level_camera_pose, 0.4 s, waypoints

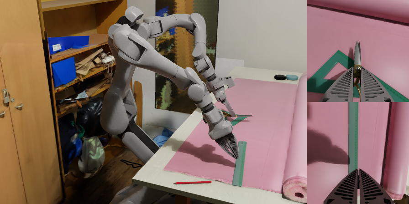R 354 751 1386, 52 85 -12, 82 -53 -23, 1. L 447 764 1899, 53 85 -4, -7 0 -100, 18. Base. Camera 820, 0 34 94, 100 0 0
R589688597552585488582447477001 L612691725553585496493500400018 B500500500

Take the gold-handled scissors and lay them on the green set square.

R588688596552585488582447477002 L613694728552585500501500400000
